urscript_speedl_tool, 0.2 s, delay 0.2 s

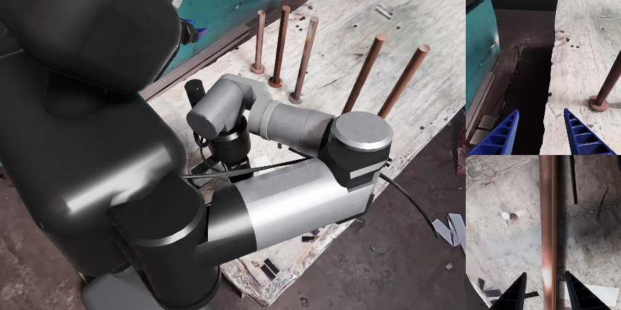R 14 744 340, 10 98 -19, -36 21 91, 43. L -111 643 831, 60 38 71, 76 1 -65, 51. Camera 824, -1 86 50, 100 1 0

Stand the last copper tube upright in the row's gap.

speedl(in_tool([-0.016, -0.001, 0.133, 0.01, 0.02, 0.00]), a=5) # right
rq_move(151) # right
speedl(in_tool([0.000, 0.000, 0.000, 0.00, 0.00, 0.00]), a=5) # left
rq_move(126) # left
